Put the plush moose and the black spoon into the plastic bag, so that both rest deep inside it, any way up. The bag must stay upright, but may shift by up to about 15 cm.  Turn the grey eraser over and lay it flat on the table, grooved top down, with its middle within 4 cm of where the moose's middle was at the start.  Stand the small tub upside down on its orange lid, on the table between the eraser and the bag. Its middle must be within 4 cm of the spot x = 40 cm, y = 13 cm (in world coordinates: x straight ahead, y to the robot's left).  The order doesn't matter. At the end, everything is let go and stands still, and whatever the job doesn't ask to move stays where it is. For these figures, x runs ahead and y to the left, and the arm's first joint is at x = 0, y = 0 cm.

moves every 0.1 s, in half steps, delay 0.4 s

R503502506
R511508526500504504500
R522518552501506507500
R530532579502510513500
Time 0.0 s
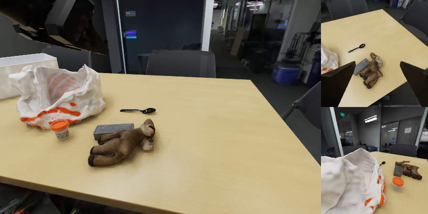C526 R468511339549564560578500437087

R533544601501512514500
R532558619503516515500
R527574634503518515500
R517592643501520514500
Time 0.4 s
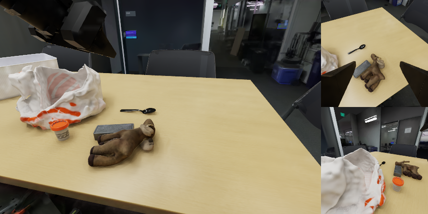C526 R471515349548566558576502435086

R506604643501520514500
R494616639502518513500
R485620628503518511500
R477620612504518509500
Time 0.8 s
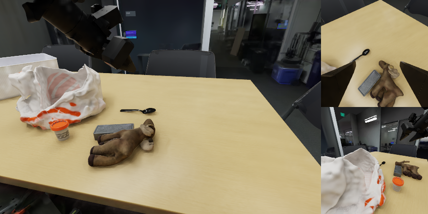C526 R476528371547570553568510427086

R470614595503516508500
R471598573503512506500
R477574551503510504500
R487544529503506504500
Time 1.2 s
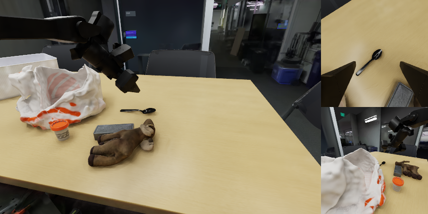C526 R474556400549574547555515418086

R493514514
hold
hold
hold
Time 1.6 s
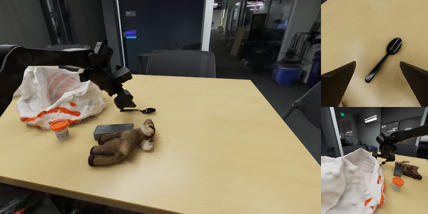C526 R469571410550575544549518415086

hold
R505510503500500500474
R514522503500500500474
R512522504500500500486
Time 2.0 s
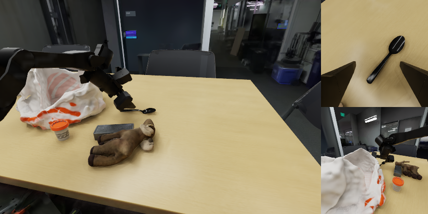C526 R469572411550575544549518415086

R512522502500502500488
R512524504500502500478
R507520504500500500492
R504518500498500499510
R503518499
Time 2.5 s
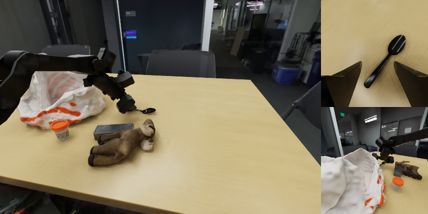C526 R471575411550575544548519414056

R502516501
R502514501
R502510501
R499510502
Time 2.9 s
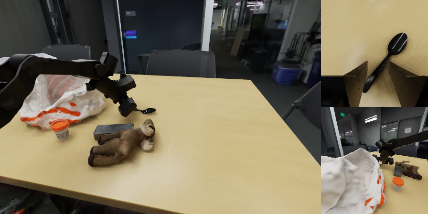C526 R472579412550575544548519414039

R501512498500500500486
R500514500500500500486
R500512500500500500470
R497508501500498500481
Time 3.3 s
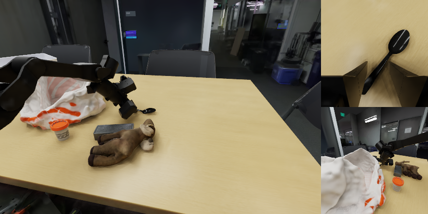C526 R472581412550574544548519414039

R498508499497498501488
R498504499499500502492
R498502499499500502492
R496498498497500501492
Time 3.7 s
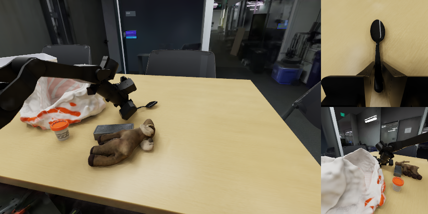C526 R472582412551573545547519414011

R490480493497492496492
R479460489497484492492
R468438488496474486492
R460422486496468482492
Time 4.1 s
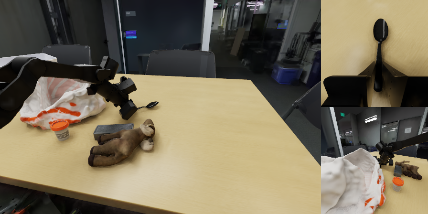C526 R472582412551574544548519414009

R454420485495464479492
R454424485495466479492
R450428487494466481492
R450430487494466481492
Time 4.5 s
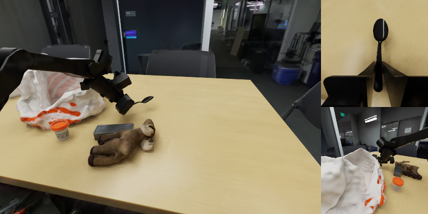C526 R466571409548572550562512423009

R447434490497466480492
R447436490497468480492
R444438491495466479492
R443436492496466478492
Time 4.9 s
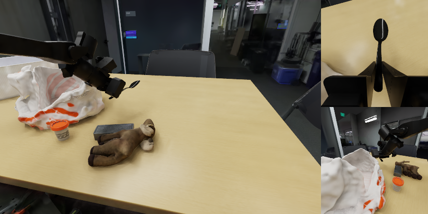C526 R458559408545568558578502438009

R442440494498466478492
R442440494498468478492
R442440494498468478492
R442440494498468478492
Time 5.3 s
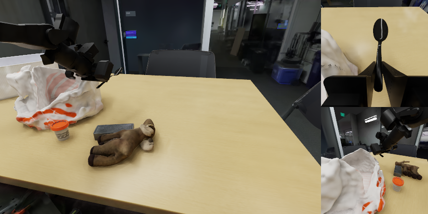C526 R445545406538564566591487461009

R441442496498466478492
R441442496498468478492
R452452497500474482492
R458460498501478485492
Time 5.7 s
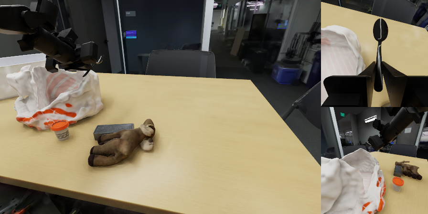C526 R433533405531561573595473483009

R482478500500488491492
R494488499
R501496498
hold
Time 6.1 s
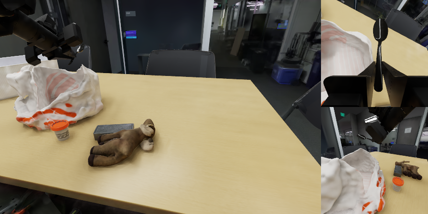C526 R423525405523559577593462501009

hold
hold
R502496501
hold
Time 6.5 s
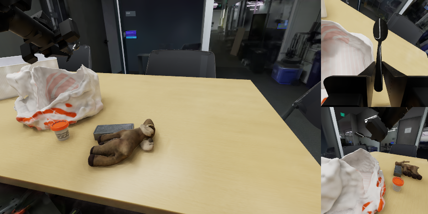C526 R422524405522559578591460505009

hold
R493520510495494497492
R467574537480474492492
R437638559465450486492
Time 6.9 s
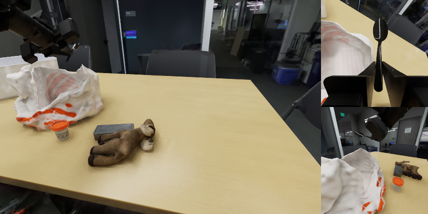C526 R422523405522558578591460505009

R415688566454432485492
R411700553455430487492
R421674530463438492492
R446614512479458498492
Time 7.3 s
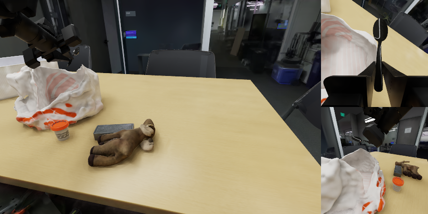C526 R416536411512567573587458524009

R477544506491482500492
R495506502
R499494502
hold
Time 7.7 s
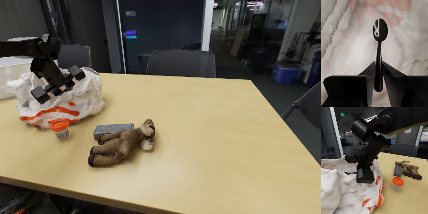C526 R401572417489584553565466568009

hold
hold
R500500500502500501527
R500500500502498501527
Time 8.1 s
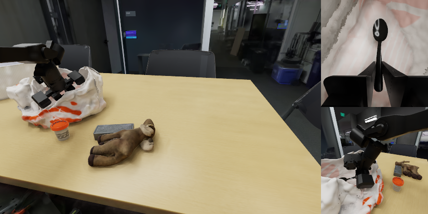C526 R400572418488584552565466569009

R498498499500498500523
hold
R504480493501510503500
R507464486503518506500
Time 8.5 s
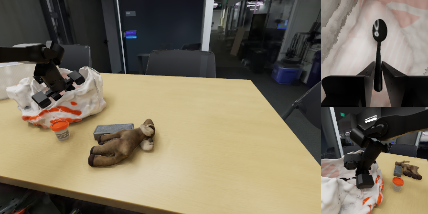C526 R400572418488584553565466568034

R512458481503528511500
R514460482503534511500
R511466483502538513500
R511466483502538513500
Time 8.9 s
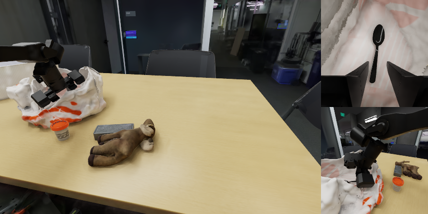C526 R401569416490584554569467564034

R511472483503536515500
R511472483504536514500
R512476481504538514500
R511476483506538514500
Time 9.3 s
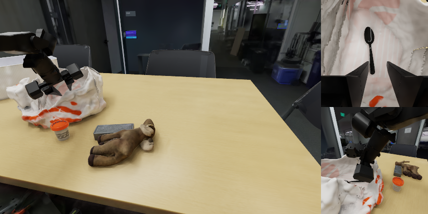C526 R403562414497582557583470547034

R511480483505536516500
R511480483505536516500
R511482483506536514500
R510482485508536515500
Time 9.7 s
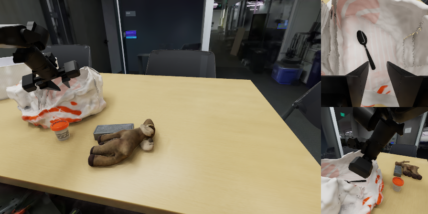C526 R405556410506580560596478520034

R510484485508536515500
R508482484509536516500
R508484484509536516500
R507484483509534516500
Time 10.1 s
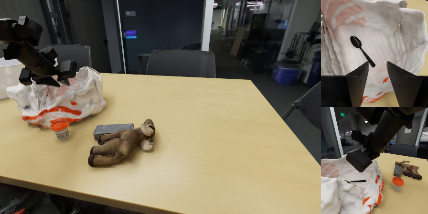C526 R407552407513578561599488494034

R506482485509534516514
R506482485509536516514
R503486486507530513523
R501486489508522511516
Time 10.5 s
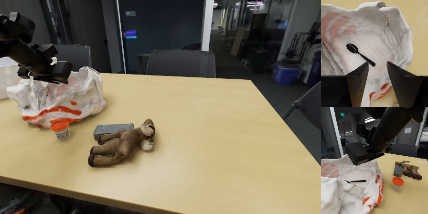C526 R409548404521575562595499469034

R503492495503512506508
hold
hold
hold
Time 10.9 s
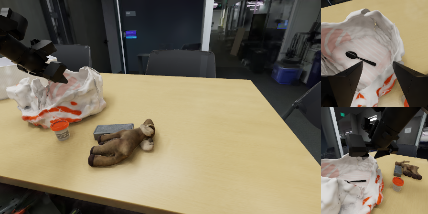C526 R409545402528574562586509450069

hold
hold
R523508492497506501500
R574528462491526509500
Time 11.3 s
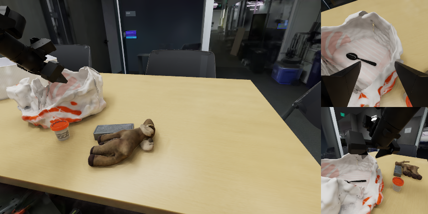C526 R409545401528574561585511448065

R640556418483554516500
R680574373478576520500
R687582334474588523500
R667580308474592523500
R629570308476588519500
R582554335481572515500
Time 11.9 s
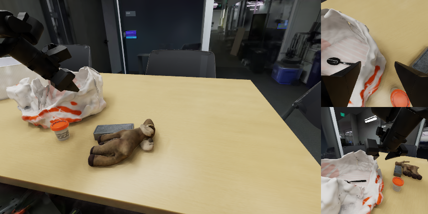C526 R428552390536580547569511429065

R543532394489546508500
R514512456496518503500
R502502492
hold
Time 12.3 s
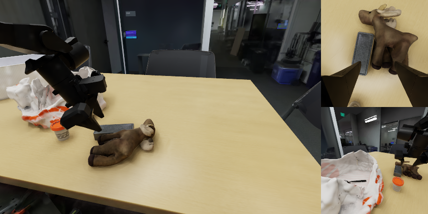C526 R460566349542591504508501400065

hold
hold
R505510498500500500494
R511522497500500500494
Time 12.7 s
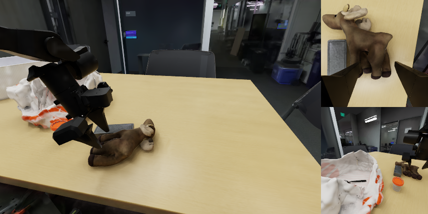C526 R462568344541591499500499400065

R514522496
R513522498
R512524499
R511524501
R509526500
R511526501
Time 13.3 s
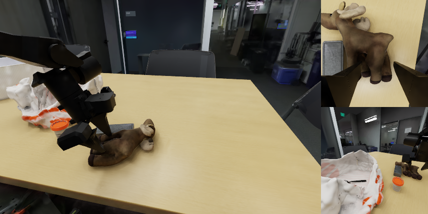C526 R464571343541591500500500400060

R511522501
R504512500500500500492
R501504498499500502492
R500500500500500500485
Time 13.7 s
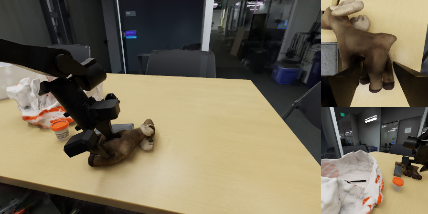C526 R466576343541591500500500400059

R500498500500500500485
R500500500500500500485
R500498500500500500485
R500498500500500500492
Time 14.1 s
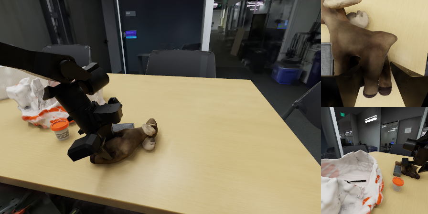C526 R467578343541591500500499400043

R500498500500500500485
R493484510504492497492
R483472518505484496486
R472458528506474492487
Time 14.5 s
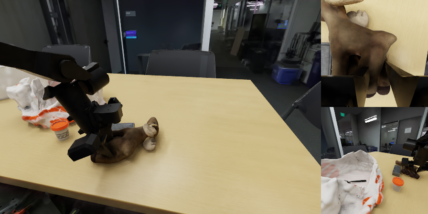C526 R467578343541591499500499400025

R465446536508466489492
R462438541511464488492
R464440542510464489492
R464440542509464487490
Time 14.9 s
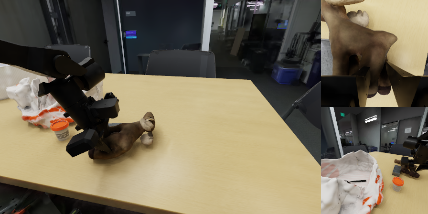C526 R465574346542591504507501400023

R461440543509464487490
R460440547509466487490
R462436546510466485490
R460438547511466483490
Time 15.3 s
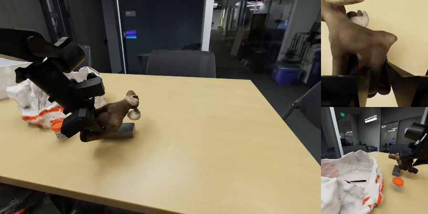C526 R457561355546586523535507407022

R460438547511466483490
R458438550509466482490
R456436549509466482490
R455436551511468483490
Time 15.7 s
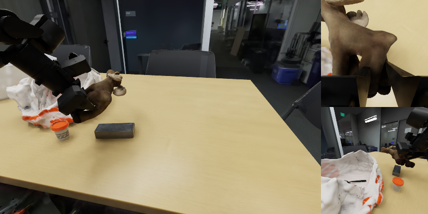C526 R449549364546579540557508419022

R455436551512468481490
R455436551511468479490
R454434553511470479490
R451432554511470479490
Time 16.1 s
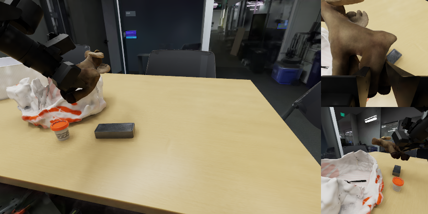C526 R440537374544570556576506435022

R450434555512472477490
R450434555513472475490
R449432554513472475490
R456442545510478481490
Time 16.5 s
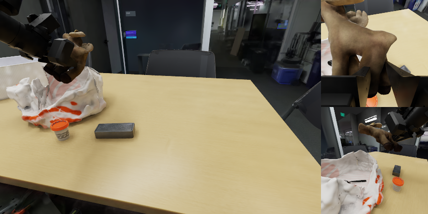C526 R431524385539559571588499453022

R465452536510482485490
R481476519506492492490
R494492506
hold
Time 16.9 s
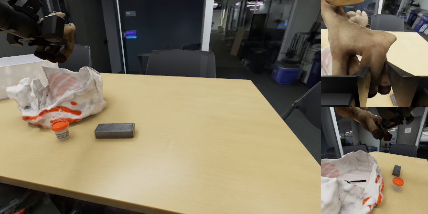C526 R423513395533549581594488468022

hold
hold
hold
hold
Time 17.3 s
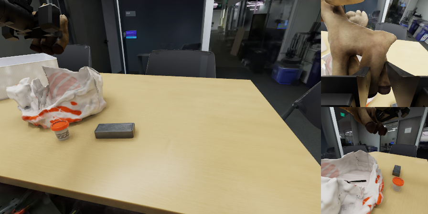C526 R419508399531544584595484473021

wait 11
R496522516493494496490
R486584552477480488490
R476660589460464477490
R469722601449450473490
R469740585450446476490
R474714558457452482490
R483640532474468489490
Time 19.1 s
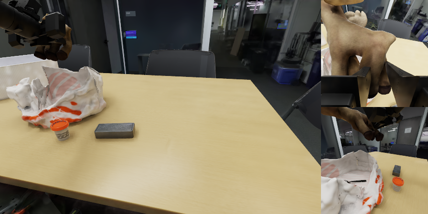C526 R418519405527551582596477483021

R493558512491486495490
R499508502
hold
hold
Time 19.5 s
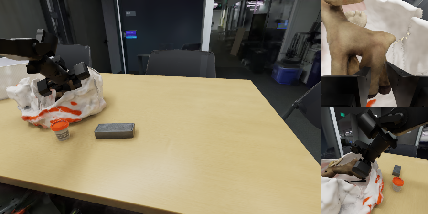C526 R412567419508575566590466528021

hold
hold
R500498500500500500539
R500500500500500500539
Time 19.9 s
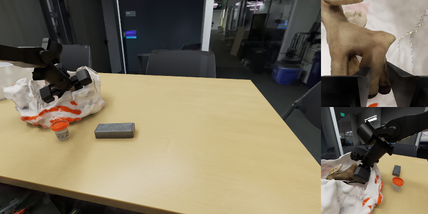C526 R412567419508574567589465528020

R499498502500500500528
R500500500500500500507
hold
hold
